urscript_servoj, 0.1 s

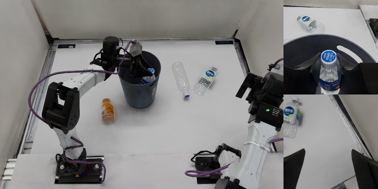R joints -28 44 56 -45 -1 0, 215 -416 257, 75 -39 -54, -46 -89 0, 86. L joints -23 104 77 6 70 15, 352 -14 238, -7 -99 -13, -99 6 8, 29. Camera -198 19 960, 51 1 -86, -1 -100 -2
servoj([-0.4850, 0.7670, 0.9759, -0.7807, -0.0143, 0.0018]) # right
rq_move(0) # right
servoj([-0.4022, 1.8231, 1.3415, 0.0995, 1.2166, 0.2700]) # left
rq_move(168) # left

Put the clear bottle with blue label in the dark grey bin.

servoj([-0.3968, 1.8417, 1.3730, 0.0663, 1.2771, 0.3071]) # left
rq_move(255) # left
